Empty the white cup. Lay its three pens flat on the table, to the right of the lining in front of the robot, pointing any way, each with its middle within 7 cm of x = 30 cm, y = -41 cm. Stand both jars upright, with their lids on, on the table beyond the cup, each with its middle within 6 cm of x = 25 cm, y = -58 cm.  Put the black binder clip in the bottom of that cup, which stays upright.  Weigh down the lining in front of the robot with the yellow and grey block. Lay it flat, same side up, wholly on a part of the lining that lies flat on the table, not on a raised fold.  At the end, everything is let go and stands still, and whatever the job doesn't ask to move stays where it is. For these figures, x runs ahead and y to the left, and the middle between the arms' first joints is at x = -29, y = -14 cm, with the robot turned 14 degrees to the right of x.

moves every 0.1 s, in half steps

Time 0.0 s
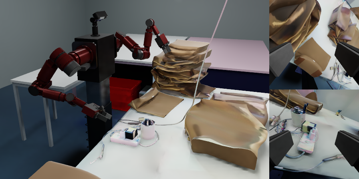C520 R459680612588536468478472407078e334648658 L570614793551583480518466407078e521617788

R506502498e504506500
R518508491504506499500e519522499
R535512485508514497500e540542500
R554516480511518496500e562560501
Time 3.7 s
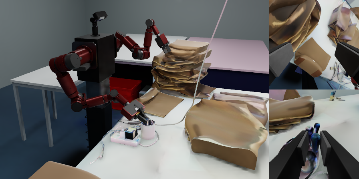C520 R518684611574545449441507420016e402674652 L570614793551583480518466407078e521617788

R499502498500500500481
R499500498500500500489
R500500500500500500489
R500500500500500500489
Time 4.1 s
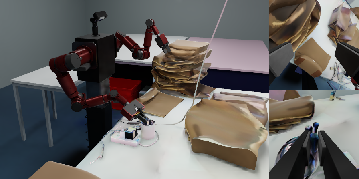C520 R518684610574545449441507420012e402674651 L570614793551583480518466407078e521617788

R499478498
R499454496
R501438497
R501432497
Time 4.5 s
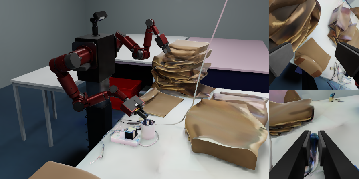C520 R517675610573545449441507420012e406674652 L570614793551583480518466407078e521617788

R503416497
R502404495
R501398504
R500398513
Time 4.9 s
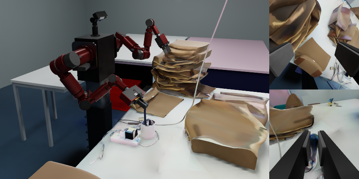C520 R517656609573546449440506420012e416671652 L570614793551583480518466407078e521617788

R500416530
R498436541
R500466528
R502488510
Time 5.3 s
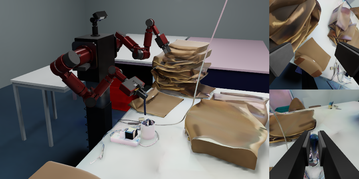C520 R516645615574545450441507420012e423667655 L570614793551583480518466407078e521617788

hold
Re500500489
Re500500489
hold
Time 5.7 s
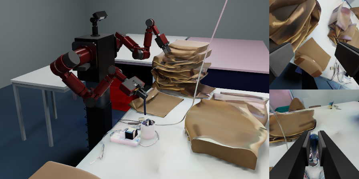C520 R516645615574545450441507420012e423667654 L570614793551583480518466407078e521617788

hold
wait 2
R500502500e501500497
R505502502504500499490e501500497
R510504509506500498490e504498499
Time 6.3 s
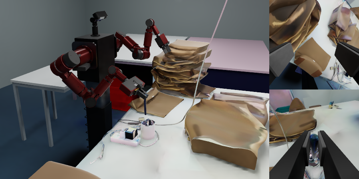C520 R517645616574545450441509420012e424667653 L570614793551583480518466407078e521617788

R516506513509500497490e504498499
R519510517513500495490e505498496
R522512520515502494490e505498496
R526514525517502494490e507496495
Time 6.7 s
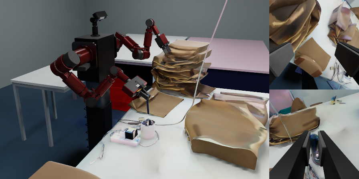C520 R521648620576547455441520422012e425667653 L570614793551583480518466407078e521617788

R530516529519500493490e509496495
R533518531523502492490e509496495
R533520533525502493490e512494493
R534524534528502494490e514494493
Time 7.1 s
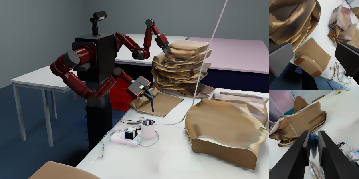C520 R528652627578551463441537428012e427666652 L570614793551583480518466407078e521617788

R535526536532504495490e514492493
R535528538532506495490e515492494
R534530541535508496490e514492493
R532534541537508497490e516492492
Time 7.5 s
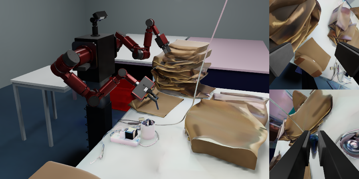C520 R536659636578556473440557444012e430664650 L570614793551583480518466407078e521617788

R532534541538510499490e516490492
R530538542540512500490e516490492
R528538541540514500490e516490492
R525540538541516502490e516490490
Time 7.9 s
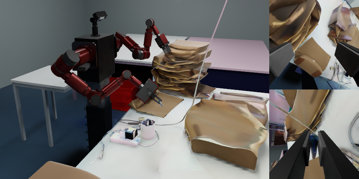C520 R542667645576563484436571470012e433662649 L570614793551583480518466407078e521617788

R523542539543518506490e518488491
R522542537543520508490e518488491
R519542535543522508490e516488492
R516542532543524508490e514490491
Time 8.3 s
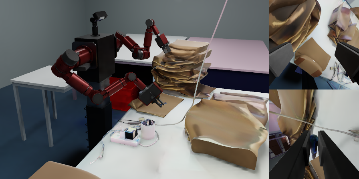C520 R546676653571570495430571506012e437659647 L570614793551583480518466407078e521617788

R513542529544526509490e514490491
R510542526543528512490e516488490
R509542524543530512490e516488490
R508540521541532513490e516488492
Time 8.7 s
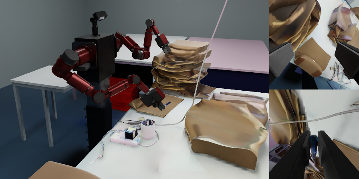C520 R548685659566575504430559540012e440657645 L570614793551583480518466407078e521617788

R504538518540532515490e516486492
R504536516540534515490e516486492
R505534513538536516490e514486493
R502532512536534517490e514486493
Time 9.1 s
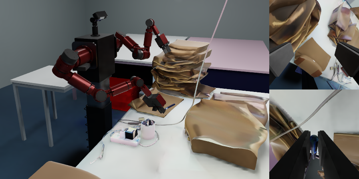C520 R549693663558580512439534572012e443654644 L570614793551583480518466407078e521617788

R502528510535534515490e512488493
R502528506533536515490e512488493
R501526504532536516490e512486493
R501522502529534515490e512488493
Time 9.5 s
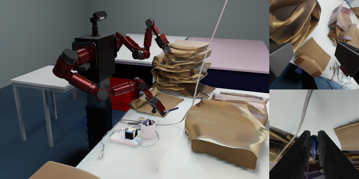C520 R549699665552583519462502593012e446652642 L570614793551583480518466407078e521617788

R500520500527532516490e511488494
R500520500524532514490e511488494
R500516500522530513490e509490495
R499514498522528513490e509490495
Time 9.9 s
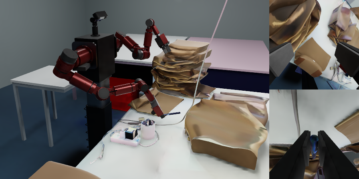C520 R549703666548585523486481597012e448649641 L570614793551583480518466407078e521617788

R501512497519526512490e507492495
R500512496516522509490e507492495
R501508497514520508490e505494496
R499508496512516508490e506494498
